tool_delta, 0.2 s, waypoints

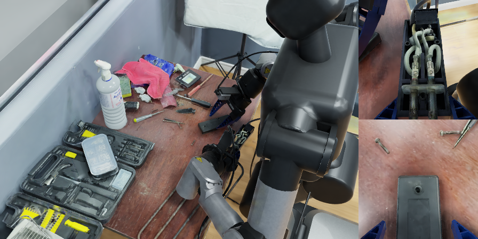R 136 1100 899, -63 74 -24, -35 0 94, 62. L 180 1100 762, 52 49 70, 80 0 -60, 45. Camera 1131, 0 77 63, 100 0 0

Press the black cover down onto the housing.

R498497505501500500499 L500500500500500500485
